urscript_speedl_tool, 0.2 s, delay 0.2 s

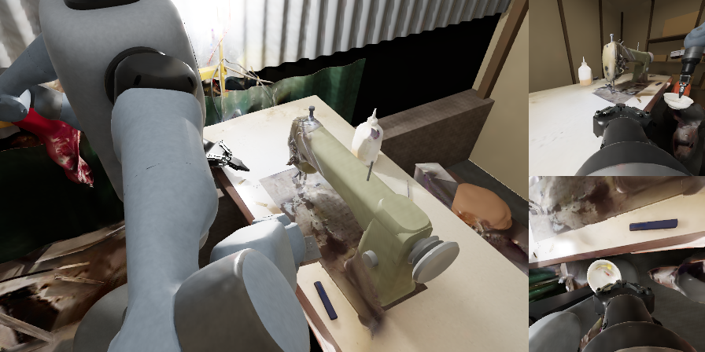R -24 775 459, -15 95 26, 31 30 -90, 3. L -48 726 824, 88 26 -39, -40 0 -92, 0. Camera 754, 0 67 74, 100 0 0

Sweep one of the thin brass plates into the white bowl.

speedl(in_tool([0.076, -0.237, 0.063, 0.02, 0.09, 0.28]), a=5) # right
rq_move(255) # right
speedl(in_tool([0.000, 0.000, 0.000, 0.00, 0.00, 0.00]), a=5) # left
rq_move(255) # left
